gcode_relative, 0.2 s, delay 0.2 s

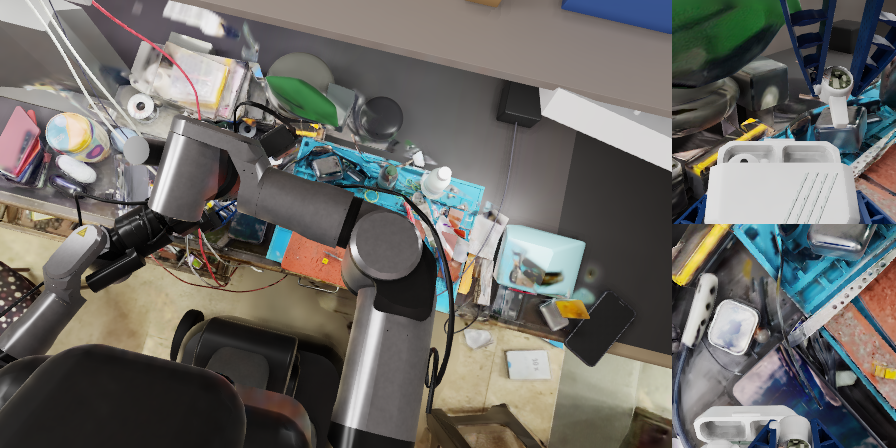R 381 37 119, 23 -12 -97, -66 -75 -6, 15. L 368 88 71, 71 -70 -9, -70 -71 0, 61. Camera 233 -138 942, 12 2 -99, 24 -97 1

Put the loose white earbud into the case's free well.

T1 G91 G1 X0.2 Y1.4 Z-3.5 A-0.2 B-0.6 C0.0 S0.0
T2 G91 G1 X0.0 Y0.0 Z0.0 A0.0 B0.0 C0.0 S19.3
